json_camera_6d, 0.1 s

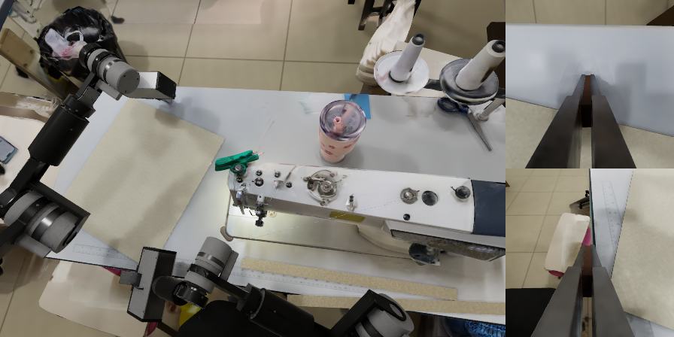R -301 262 763, -67 12 74, 15 -95 29, 0. L -251 -204 918, 26 8 96, 96 9 -27, 0. Camera 781, -13 -31 -94
{"right": {"position": [-0.301, 0.262, 0.763], "rotation": [-0.730, -0.305, -0.612, 0.154, -0.945, 0.287], "gripper": 0.000}, "left": {"position": [-0.251, -0.204, 0.918], "rotation": [0.106, -0.993, 0.058, 0.959, 0.087, -0.269], "gripper": 0.000}}

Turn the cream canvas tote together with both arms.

{"right": {"position": [-0.300, 0.261, 0.767], "rotation": [-0.731, -0.302, -0.612, 0.151, -0.946, 0.285], "gripper": 0.000}, "left": {"position": [-0.253, -0.203, 0.916], "rotation": [0.107, -0.992, 0.060, 0.959, 0.087, -0.269], "gripper": 0.000}}
